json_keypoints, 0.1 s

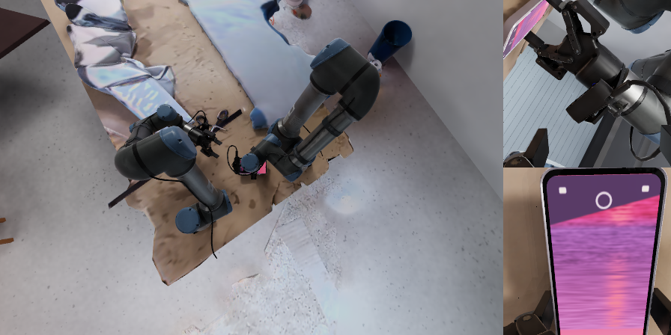R 83 -91 30, 3 -12 -99, 86 -50 9, 79. L 224 32 166, -88 -46 6, 32 -49 81, 88. Camera -56 13 1163, 13 -8 -99, -50 -87 0
{"right": {"points": [78.6, -77.0, 149.0, 40.2, -66.6, 25.4, 125.3, -116.1, 34.4]}, "left": {"points": [329.9, 87.5, 158.1, 240.9, 5.3, 209.3, 206.9, 58.1, 121.9]}}

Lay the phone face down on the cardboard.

{"right": {"points": [68.2, -72.9, 163.0, 62.5, -70.2, 39.7, 112.1, -99.1, 50.5]}, "left": {"points": [329.7, 87.5, 158.2, 240.7, 5.4, 209.5, 206.7, 58.2, 122.2]}}
